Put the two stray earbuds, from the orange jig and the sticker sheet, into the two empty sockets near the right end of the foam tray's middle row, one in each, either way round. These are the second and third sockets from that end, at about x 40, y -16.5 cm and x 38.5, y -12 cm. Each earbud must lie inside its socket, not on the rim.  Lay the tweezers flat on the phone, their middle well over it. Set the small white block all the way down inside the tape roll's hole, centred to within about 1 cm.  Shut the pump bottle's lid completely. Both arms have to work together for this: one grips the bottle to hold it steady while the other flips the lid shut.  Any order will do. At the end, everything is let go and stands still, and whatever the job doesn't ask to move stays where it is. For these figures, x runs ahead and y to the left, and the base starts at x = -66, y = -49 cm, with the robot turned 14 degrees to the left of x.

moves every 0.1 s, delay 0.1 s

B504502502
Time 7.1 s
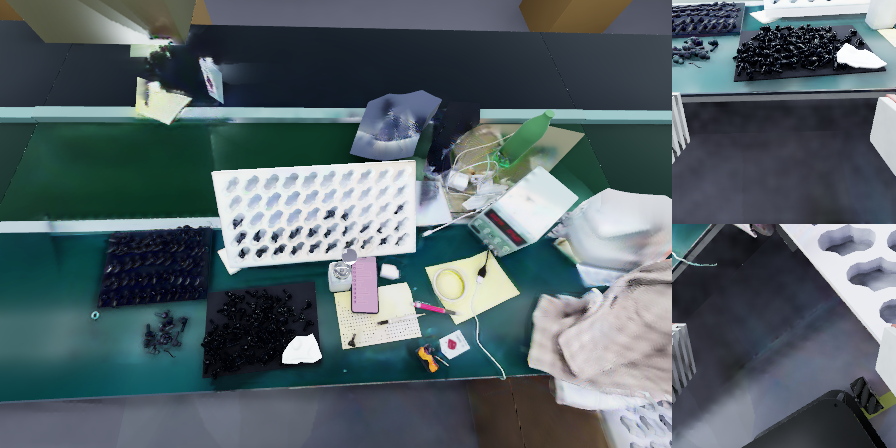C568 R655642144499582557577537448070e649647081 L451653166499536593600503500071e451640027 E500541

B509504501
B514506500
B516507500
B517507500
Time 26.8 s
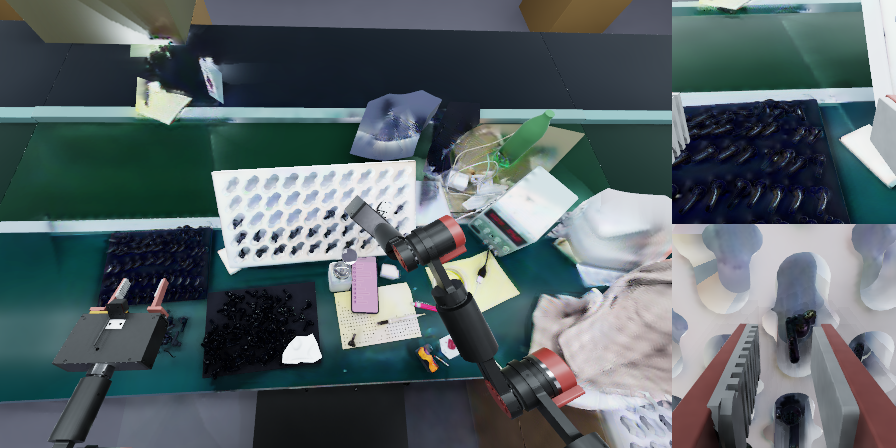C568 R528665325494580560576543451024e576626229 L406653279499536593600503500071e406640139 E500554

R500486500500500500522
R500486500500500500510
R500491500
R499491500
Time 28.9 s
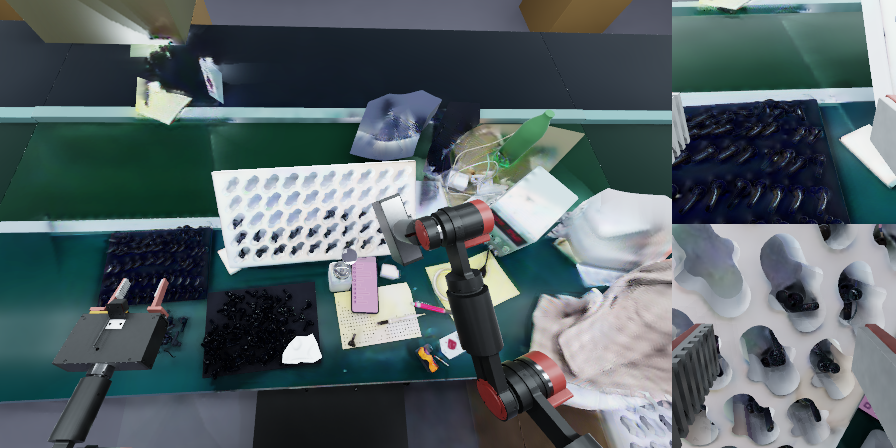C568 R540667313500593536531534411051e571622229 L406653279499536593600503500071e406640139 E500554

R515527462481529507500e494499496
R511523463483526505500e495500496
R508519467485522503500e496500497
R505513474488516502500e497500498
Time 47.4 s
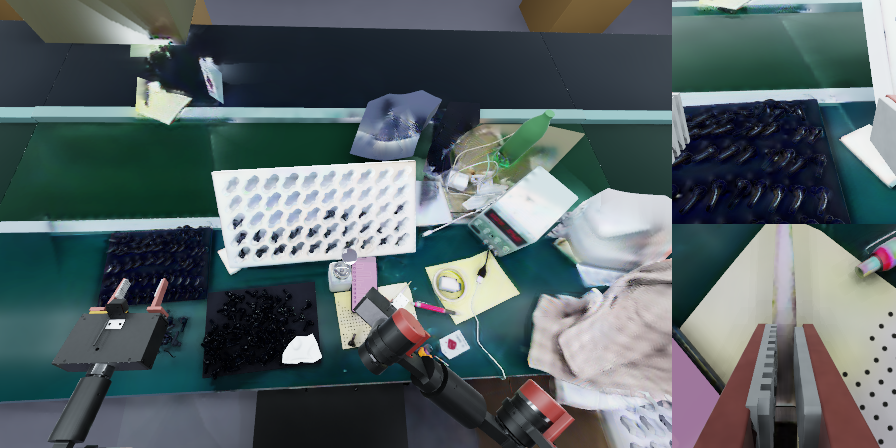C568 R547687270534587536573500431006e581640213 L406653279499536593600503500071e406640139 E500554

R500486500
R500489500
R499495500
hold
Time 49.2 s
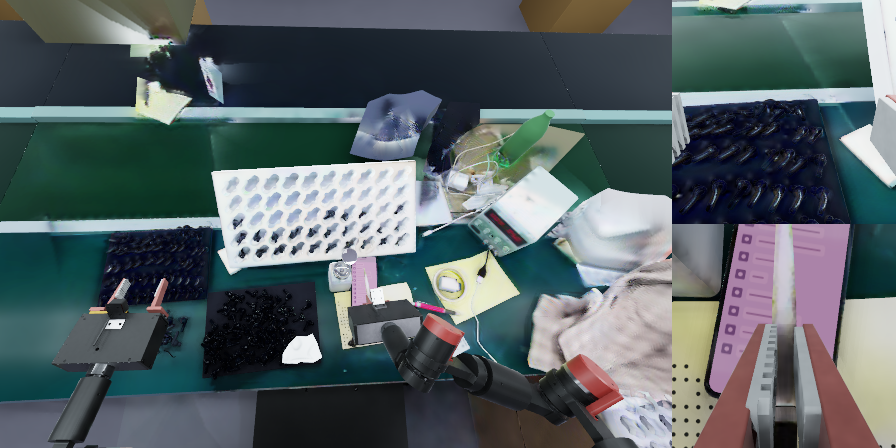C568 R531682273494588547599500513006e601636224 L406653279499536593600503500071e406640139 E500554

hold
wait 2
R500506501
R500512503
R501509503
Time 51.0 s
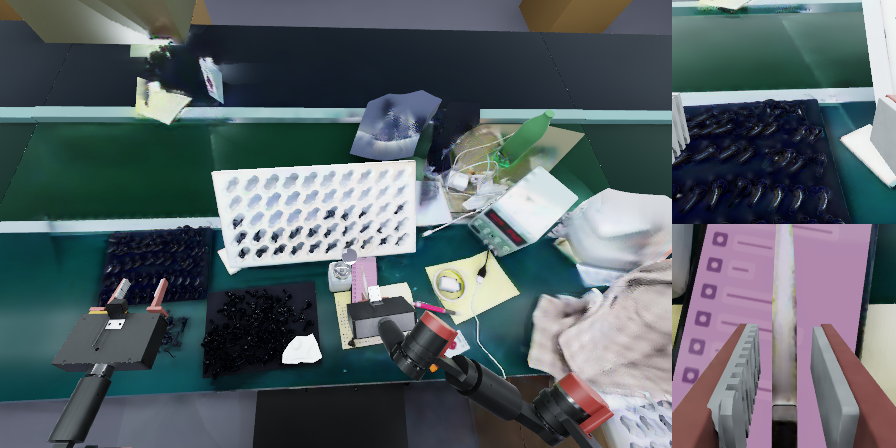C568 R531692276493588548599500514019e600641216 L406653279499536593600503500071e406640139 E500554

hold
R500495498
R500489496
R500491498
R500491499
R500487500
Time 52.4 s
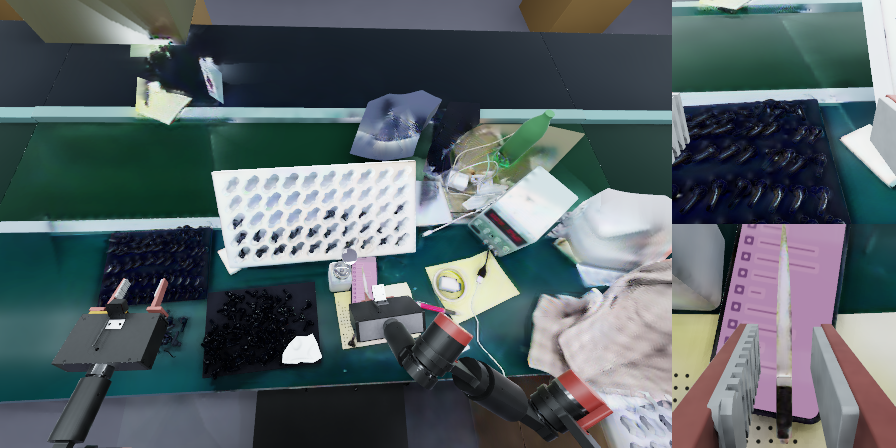C568 R531680275493588548599500513019e596640217 L406653279499536593600503500071e406640139 E500554

R497501496497505501500e490500498
R491504484490519504500e468502489
R483507466483531506500e447501479
R478508447478535504500e439497472
R478506441478531502500e444493472
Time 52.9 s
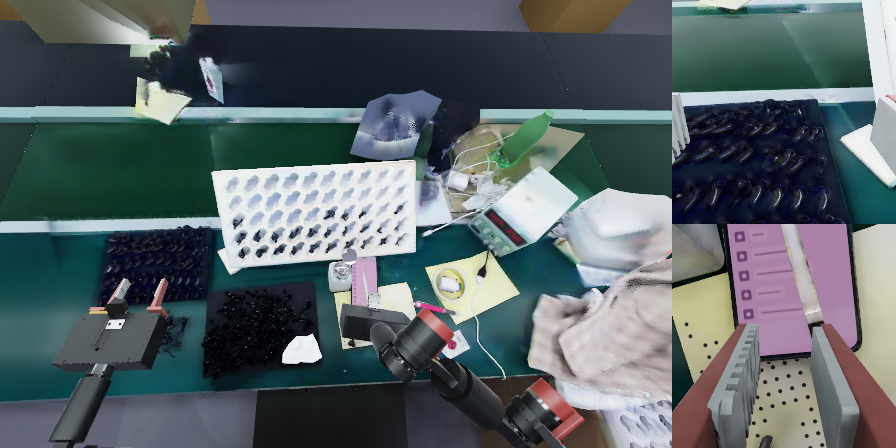C568 R527682265501595531598505479019e583640212 L406653279499536593600503500071e406640139 E500554

R483502456485519501500e464494479
R493500482494507500500e485497492
R499500497
hold
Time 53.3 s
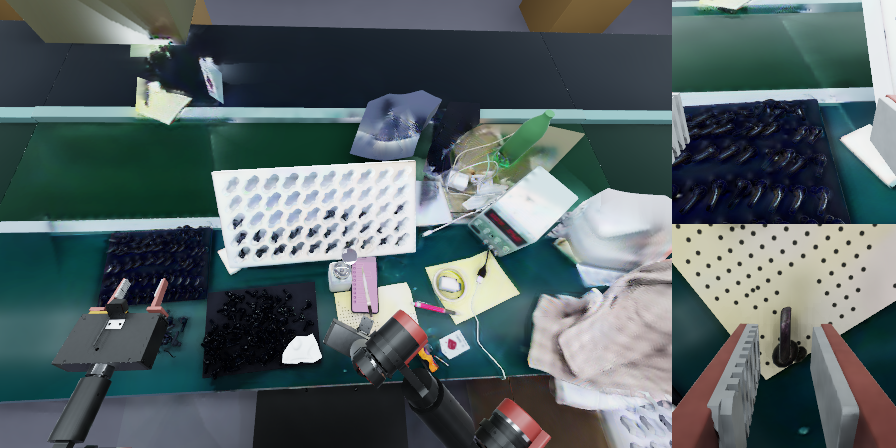C568 R521683250505599513590501455019e569638205 L406653279499536593600503500071e406640139 E500554

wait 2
R500506500
R500511501
R501513501
R501514501500501500500
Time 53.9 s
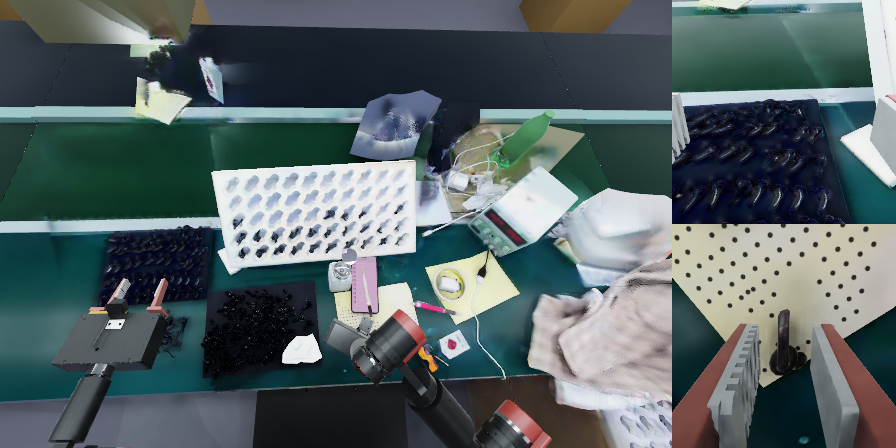C568 R521686250505599512589501455019e570639204 L406653279499536593600503500071e406640139 E500554

R501514500
R501513500
R501512500
R501511500
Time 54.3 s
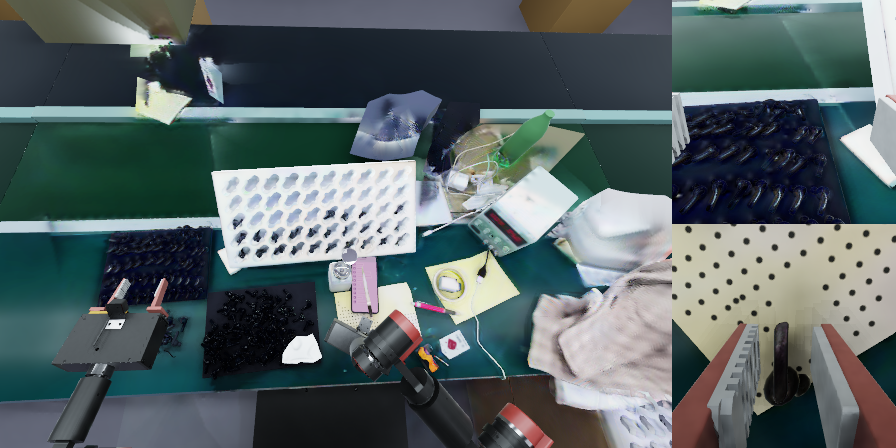C568 R522692251506599512589501454019e571640203 L406653279499536593600503500071e406640139 E500554

R500508500
R500504500
R500502500500501500480
R500501500500501500480
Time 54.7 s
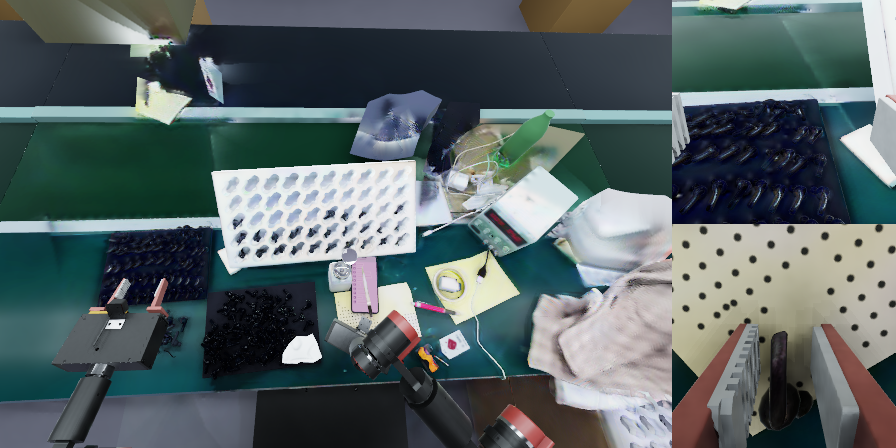C568 R522695251506599512589501454015e572640202 L406653279499536593600503500071e406640139 E500554

R500500500500500500490
R500500500500500500495
R500500500500500500495
R500500500500500500495
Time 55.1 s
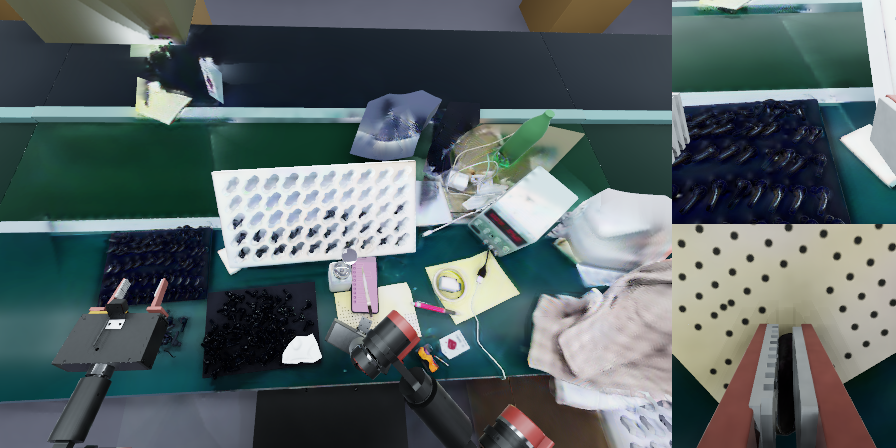C568 R522695251506599512588500453005e572640202 L406653279499536593600503500071e406640139 E500554

R500495500
R500489500
R500487500
R500486501
R500486500
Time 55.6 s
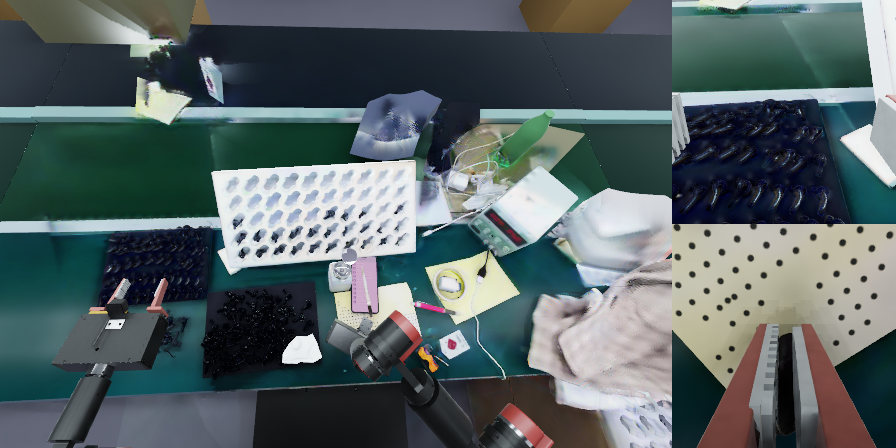C568 R522691250506599512588500453005e571640203 L406653279499536593600503500071e406640139 E500554

R500486500
R500486500
R500487501
R500489501
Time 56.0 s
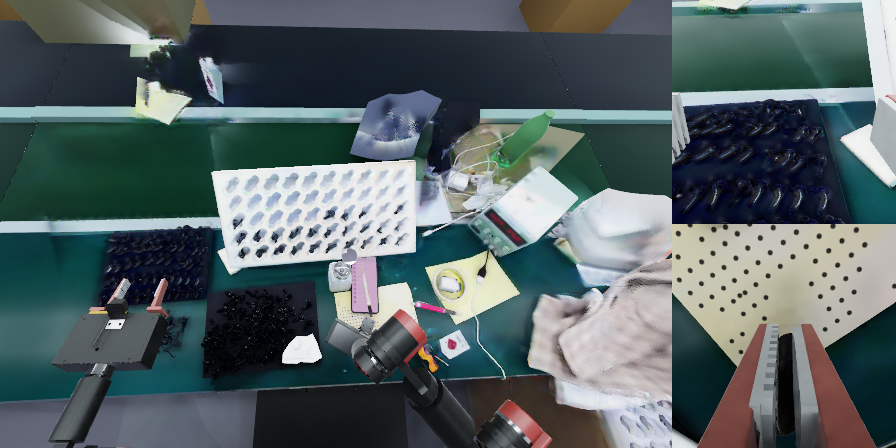C568 R522685250506599512588500453005e570639204 L406653279499536593600503500071e406640139 E500554

R500489500
R499487500
R500486500
R500486500
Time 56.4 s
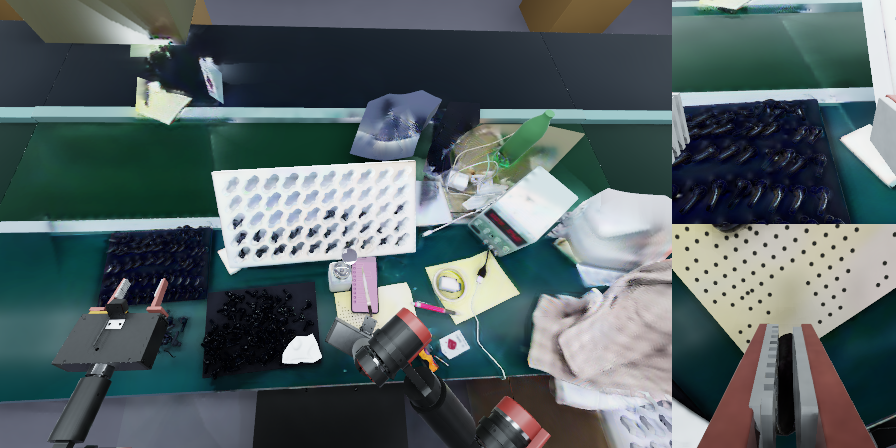C568 R522680250506599512588500453005e568637206 L406653279499536593600503500071e406640139 E500554

R500486501
R500486501
R500489500
R500495500
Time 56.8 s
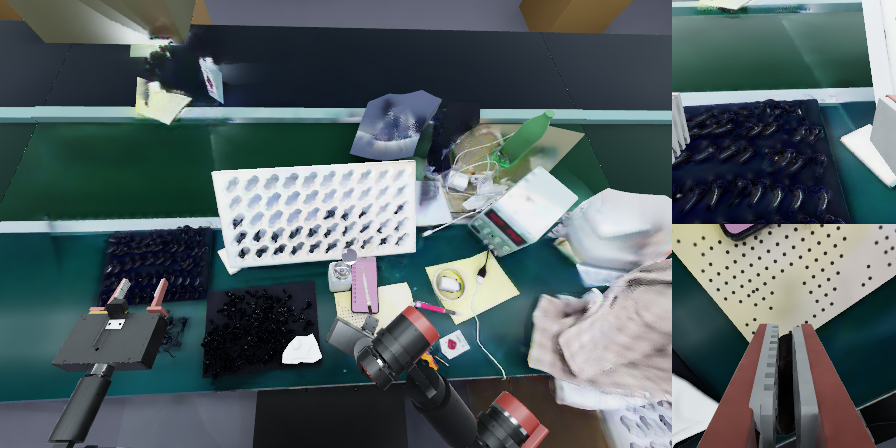C568 R522674250506599512588500453005e567636208 L406653279499536593600503500071e406640139 E500554

hold
hold
hold
R502501509503501499495e502500503
R508504533511506497495e508499510
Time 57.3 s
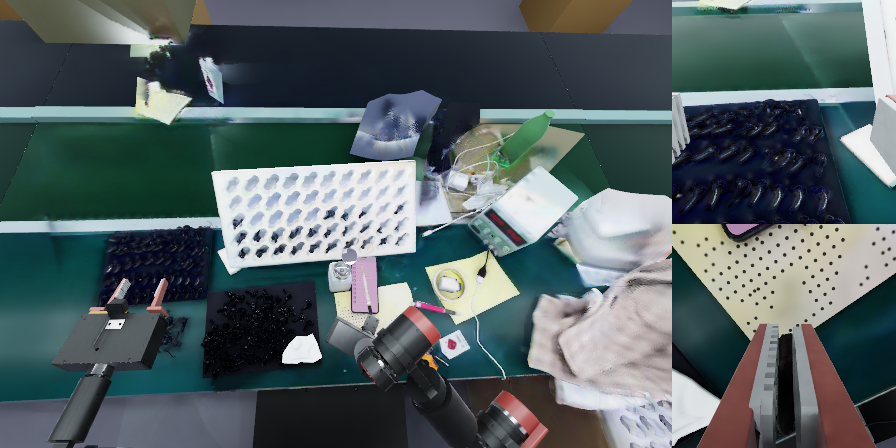C568 R522673251506599513588500453005e567635209 L406653279499536593600503500071e406640139 E500554

R516504562521511495495e515498518
R524499586530513494495e521497525
R530490600535512495495e525495529
R533478603536510495495e527492530
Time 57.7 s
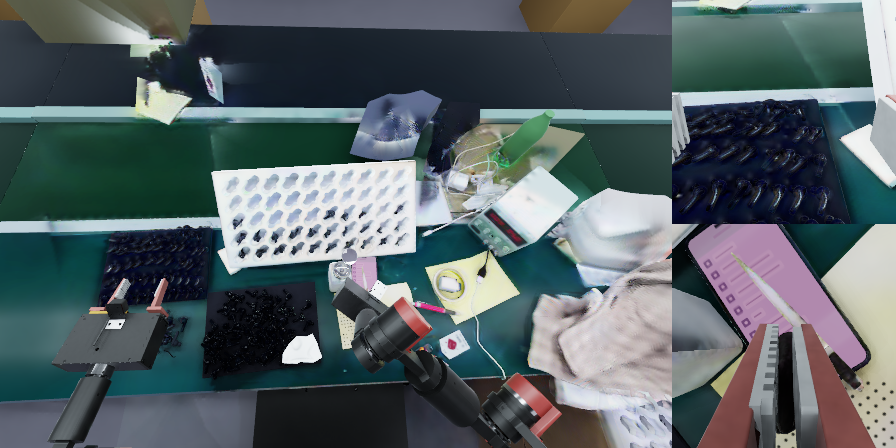C568 R530673281517588545580514441005e574634217 L406653279499536593600503500071e406640139 E500554

R533469596535507496495e526490529
R529466582531503497495e526490525
R522470561523501498495e520491519
R513480535514500499495e512494511
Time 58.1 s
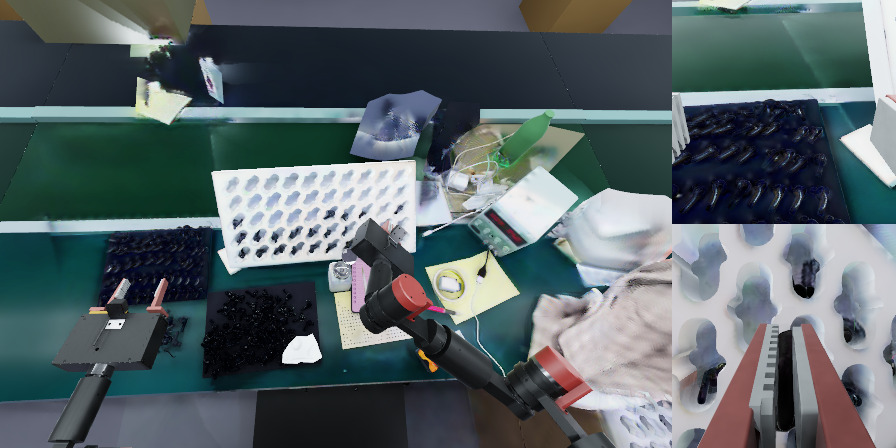C568 R543660319527556579575539447005e584630228 L406653279499536593600503500071e406640139 E500554

R505493513505500499495e505498504
R501499502
hold
hold
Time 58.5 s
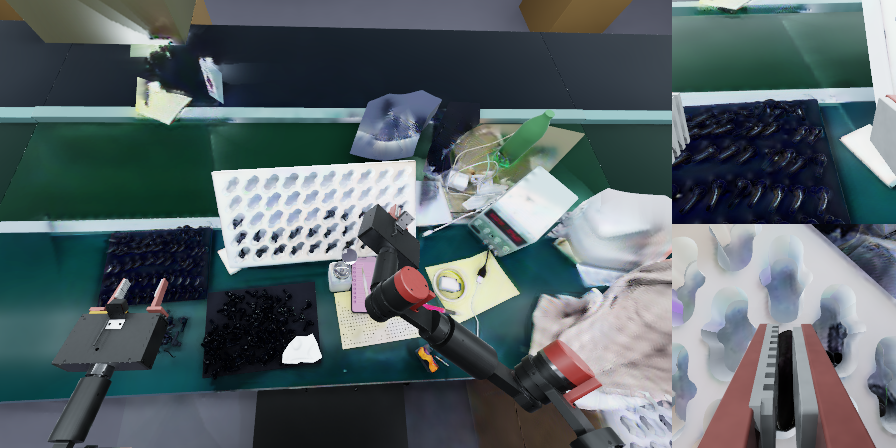C568 R546657325528548583576542450005e586629231 L406653279499536593600503500071e406640139 E500554

hold
R498504504
R497509507501499501495
R498507506
R498508506e493504493
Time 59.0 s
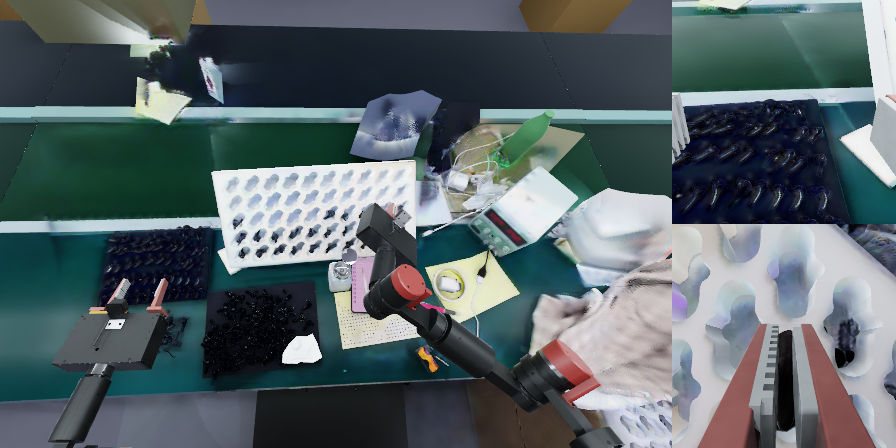C568 R545658327527548584576543451005e586629231 L406653279499536593600503500071e406640139 E500554

R497510508e490504492
R497508505
R498507505
R499509507
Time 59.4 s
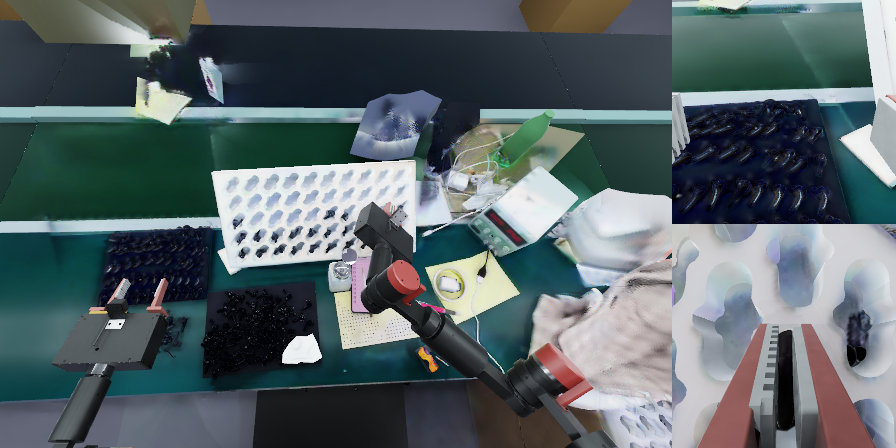C568 R544663330527548584576543451005e583629229 L406653279499536593600503500071e406640139 E500554

R499506504
R499502502
R500502502
R500502501501499500515e498503495
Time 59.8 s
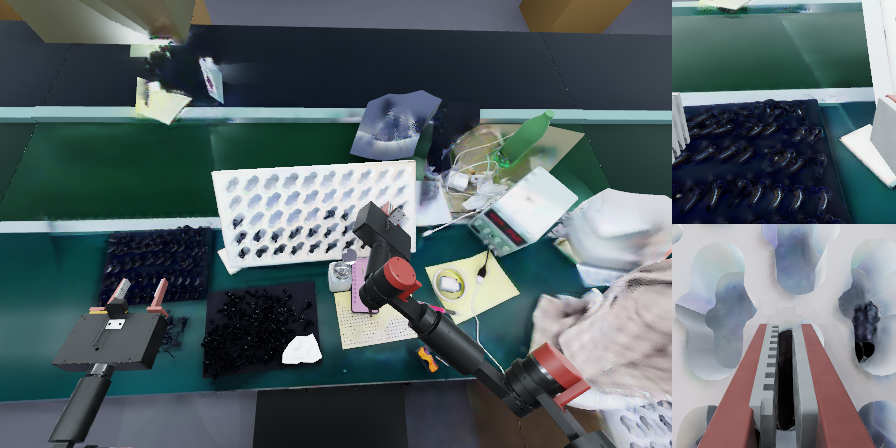C568 R544665331527548583576543451005e582629229 L406653279499536593600503500071e406640139 E500554

R500500500501499500515e499503495
R500501499500500500509
hold
hold
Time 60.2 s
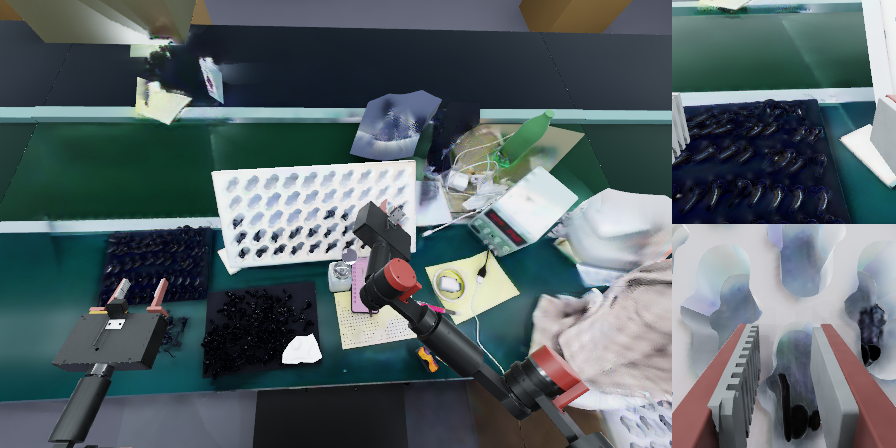C568 R544665332526547584576544452019e582630228 L406653279499536593600503500071e406640139 E500554

hold
R500495497
R501490493
R501493494
R501492498
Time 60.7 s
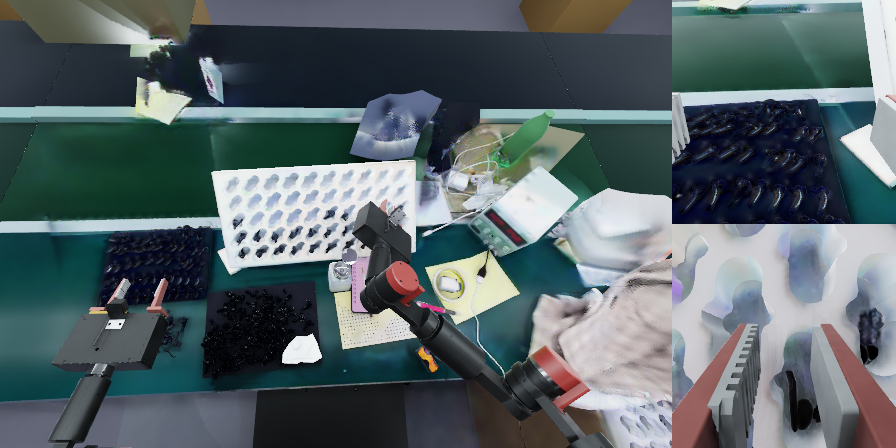C568 R543662330525547585576544453019e582630228 L406653279499536593600503500071e406640139 E500554

R500488500
R500486500
R500486500
R500487500
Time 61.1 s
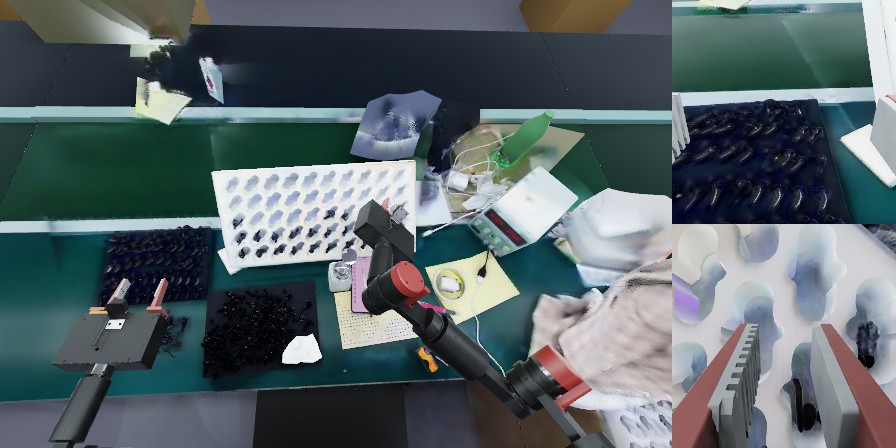C568 R543657329526547584577544453019e583630228 L406653279499536593600503500071e406640139 E500554

R501488500
R500493500
hold
hold
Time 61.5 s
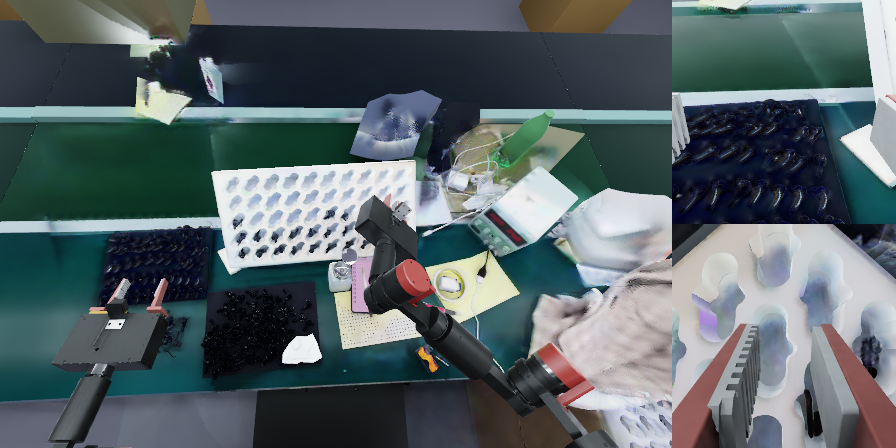C568 R544653330526547585576544453019e583629229 L406653279499536593600503500071e406640139 E500554

hold
R500501501500498499500e503501500
R499503504500492497500e514505499
R497505505501484494500e529510497
R495507501503476490500e542513494
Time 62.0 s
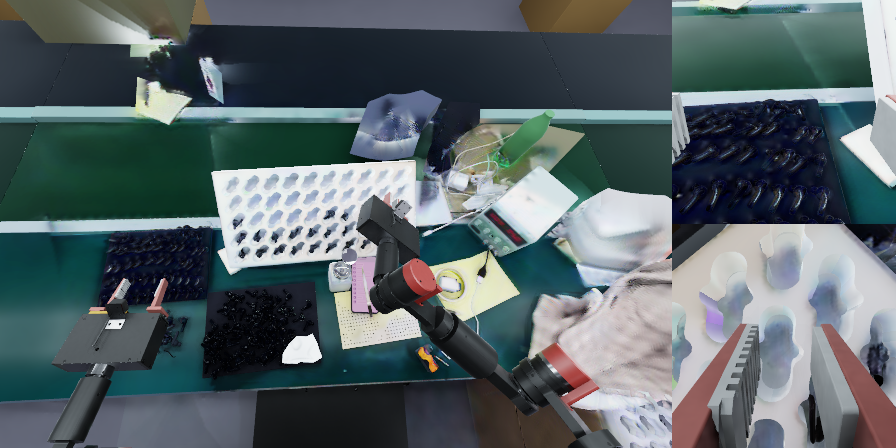C568 R543653331520546587582541460019e588630229 L406653279499536593600503500071e406640139 E500554

R493508492504471487500e553515489
R490510479505468486500e558513484
R486512465506465486500e562510479
R485512450507465486500e562506475
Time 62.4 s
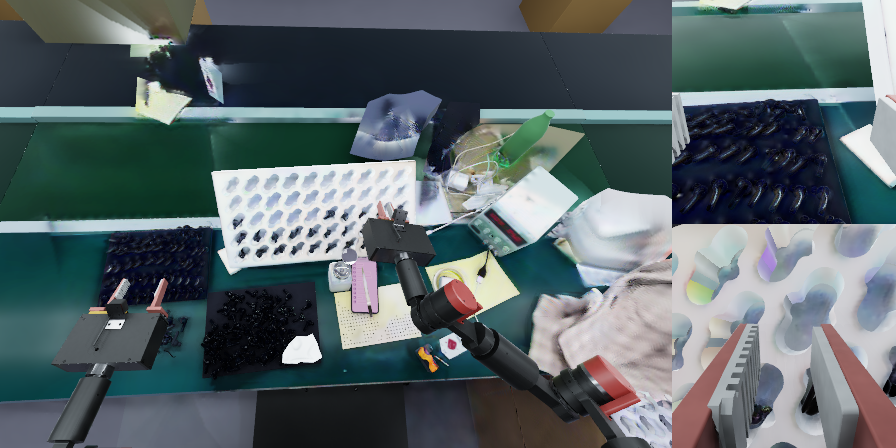C568 R538656325486539591597524505019e610635224 L405653279499536593600503501071e406640139 E500554

R487511438507467488500e559501473
R488508433506470490500e553497472
R491506436506475493500e543495475
R494503448505482496500e532494480
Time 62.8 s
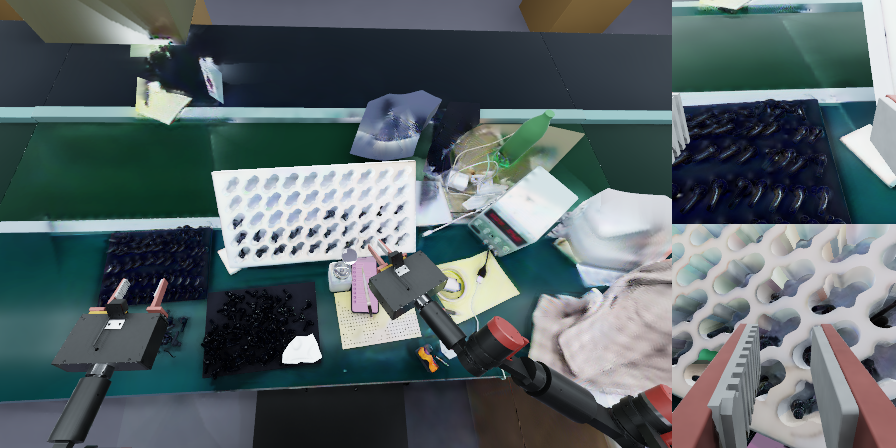C568 R530659299450535580586504552019e632636213 L405653279499536593600503501071e406640139 E500554

R498502469502490497500e518496488
R500501488500496499500e507498495
R499500496
hold
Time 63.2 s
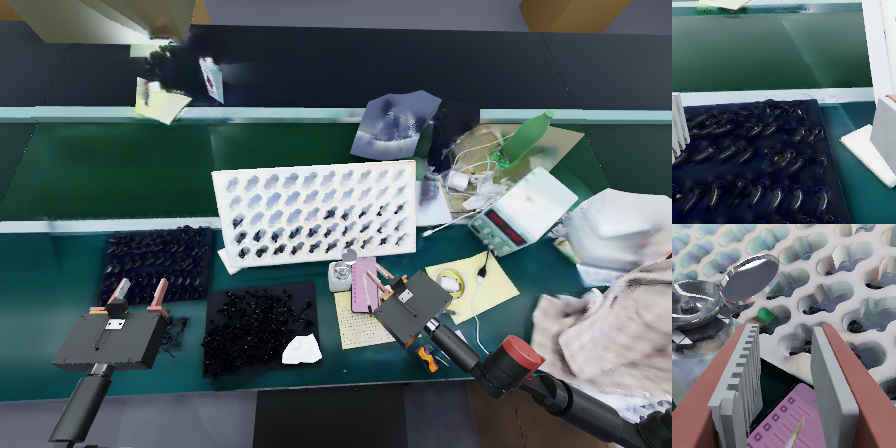C568 R529660288441535573578500563019e640635208 L406653279499536593600503500071e406640140 E500554

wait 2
L502501501e500501501
L509505505499503499500e499503506
L518510510498506499500e497506512
L528513514498508498500e496508518
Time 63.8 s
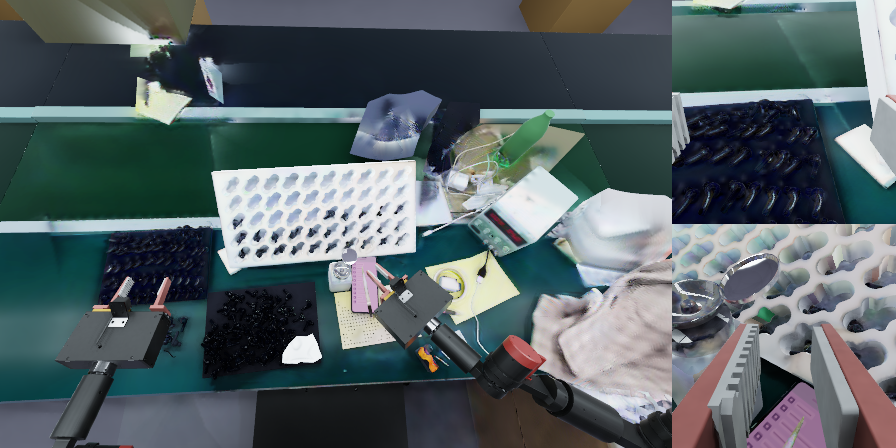C568 R529660288441535573578500563019e640635208 L408654281501537593600502498071e406641142 E500554

L537515517497511497500e495510523
L545517519496514498500e494511529
L552517519496516498500e493511533
L557516518497518498500e492510537
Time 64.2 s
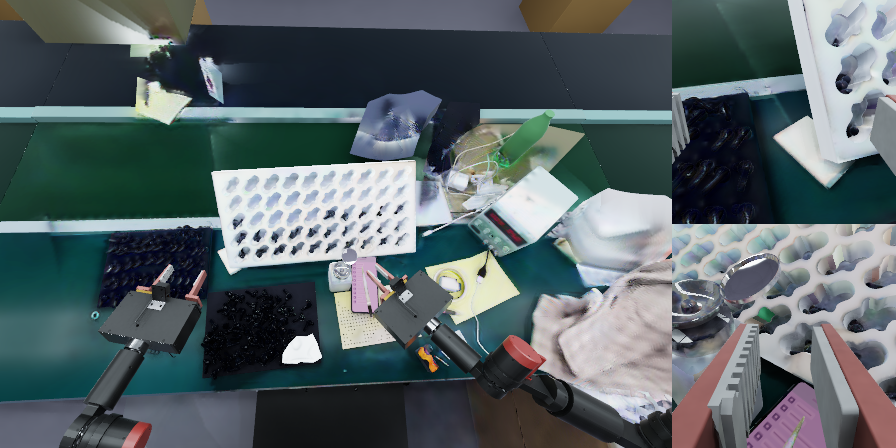C568 R529660288441535573578500563019e640635208 L426661288519542589598498479071e404645152 E500554

L561514517497521499500e492509541
L563513514497523500500e492507545
L563510509497523500500e491504547
L561508504497524501500e490501548
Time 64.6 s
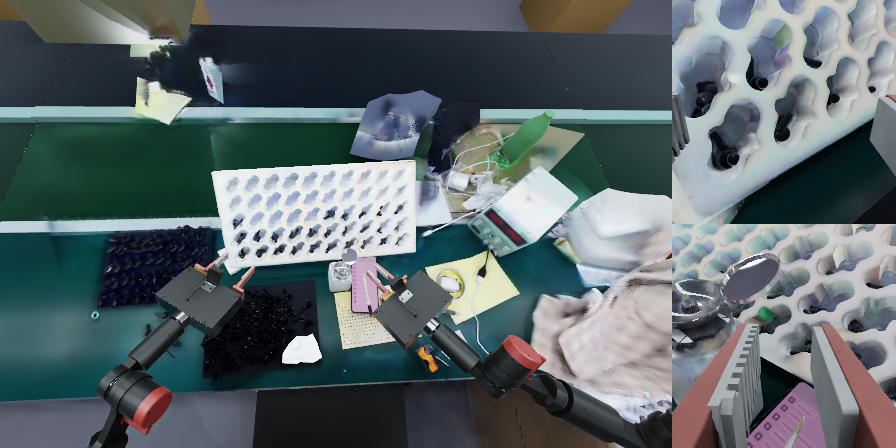C568 R529660288441535573578500563019e640635208 L453668294547546575586496449071e400648170 E500554

L557506501499525502500e490498549
L551504498499525502500e491495548
L544502495499524502500e491492548
L538499493500523502500e491489545
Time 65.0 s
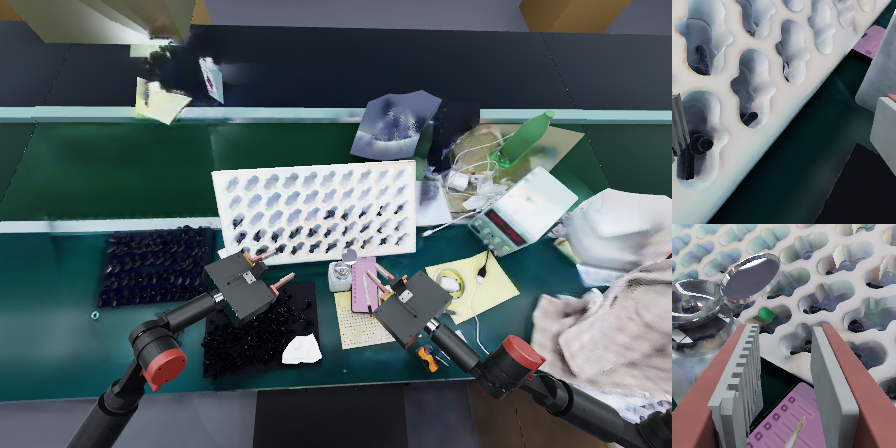C568 R529660288441535573578500563019e640635208 L478672293570549551560497420071e396647190 E500554

L531497492500521502500e492486543
L523496492500520502500e492485539
L517495492501518502500e492484536
L513493493501515501500e493483531
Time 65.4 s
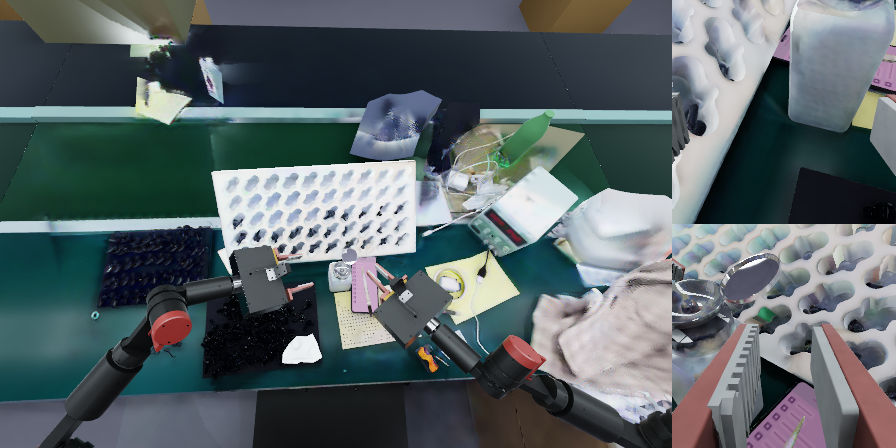C568 R529660288441535573578500563019e640635208 L491671289581552526532499405071e393641208 E500554

L508493494501513501500e494484527
L505493496500511501500e495485523
L503494497500509500500e497488518
L502495498501506500500e497491512
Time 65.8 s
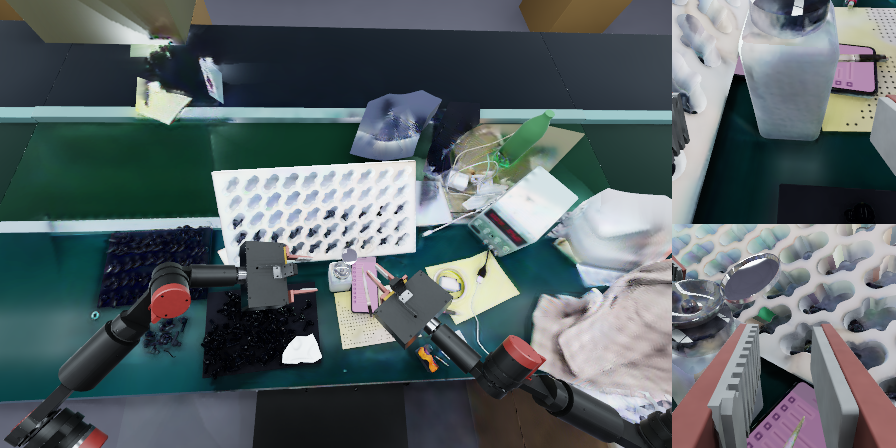C568 R529660288441535573578500563019e640635208 L494669286584553511513500401070e391635219 E500554

L501497499500503500500e498495507
Le500498502
hold
hold
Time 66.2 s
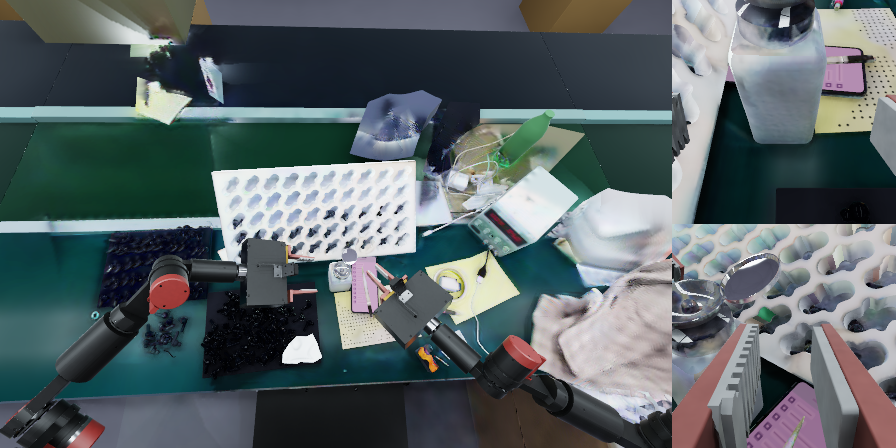C568 R529660288441535573578500563019e640635208 L495668285585553507509500400070e390633222 E500554

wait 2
R497501503500500500495 L504504501501500496500
R495502505500499500495 L508508501501500492500
R494503505 L509510500500499491500
R495503504e491509491 L508508500500499492500
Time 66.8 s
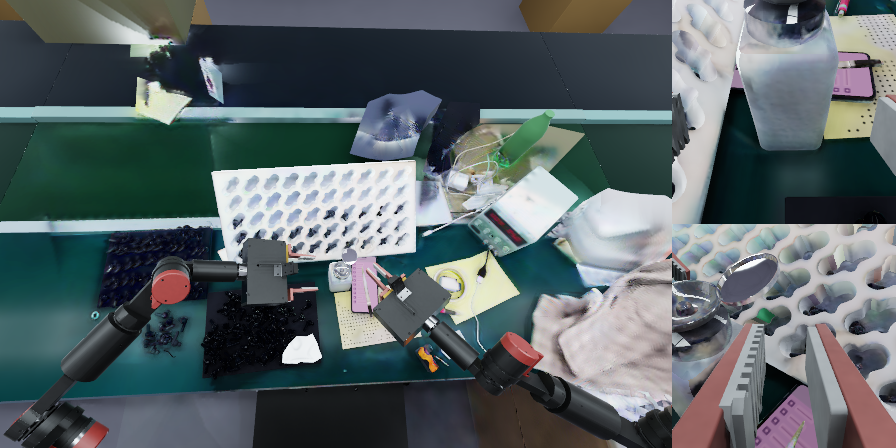C568 R528661289441535573578500563015e639635209 L496670286588547508508502400070e392635221 E500554

R495503504501499500494e490510489 L509508500500500492500
R494504504499499501494 L510508501500500491500
R494504505 L510508501500500490500
R495503505e492505497 L509506501500500492500
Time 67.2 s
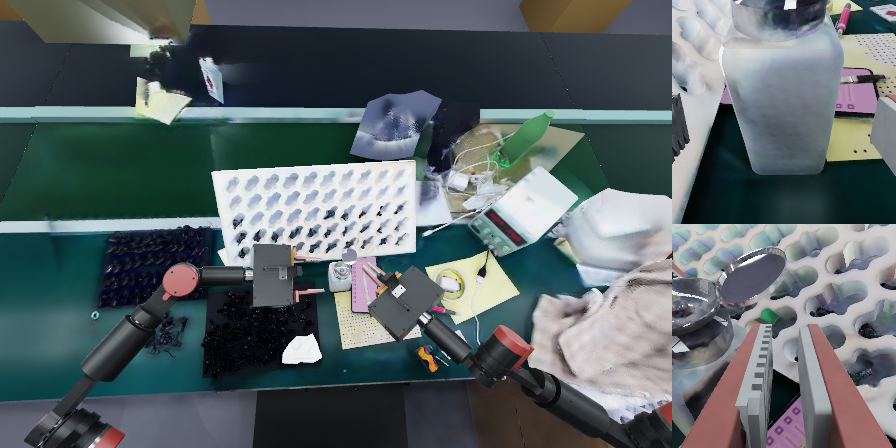C568 R526663291440535572577500564010e636637207 L500674287593535508508502400070e397638218 E500554

R495503504500499500500e492506495 L510505501499499496500
R494503504 L512505501
R493503506 L513505501500500498500
R495502505500499500500 L510504501
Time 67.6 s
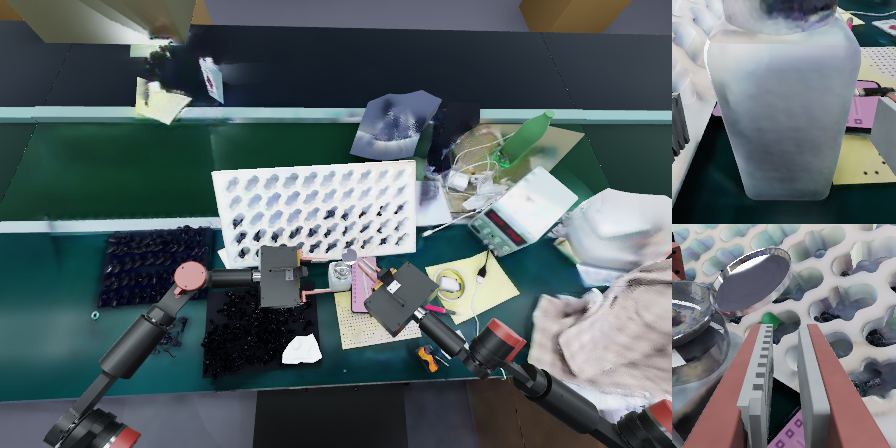C568 R523664293439535571576500565009e633639207 L504677287595530509509501400070e402639217 E500554

R495502504500499500490 L511503501
R495503505500499500490e492505497 L513503501
R494503505e491505496 L513503501
R495503504 L511502501
